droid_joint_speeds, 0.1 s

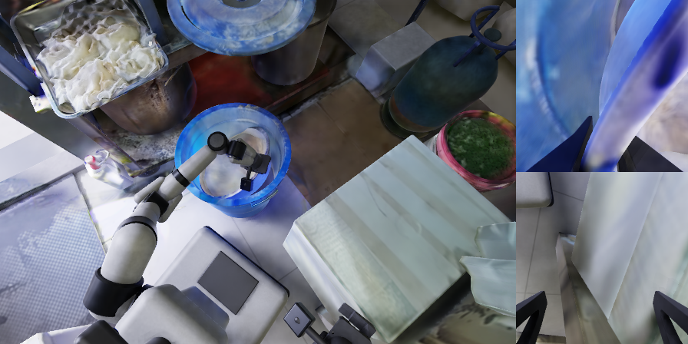R joints -152 114 -115 -142 4 28 -90, 202 -259 703, 32 0 -95, 95 -4 32, 89. L joints -13 27 -7 -99 -63 -62 -72, 502 127 376, 24 -27 -93, -21 92 -32, 18. Camera 216 -51 1324, 26 19 -95, 58 -81 0

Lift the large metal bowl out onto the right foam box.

[0.00, 0.00, 0.00, 0.00, 0.00, 0.00, 0.00, 0.01, -0.07, -0.01, -0.04, 0.11, 0.08, 0.01, -0.11, 1.00]
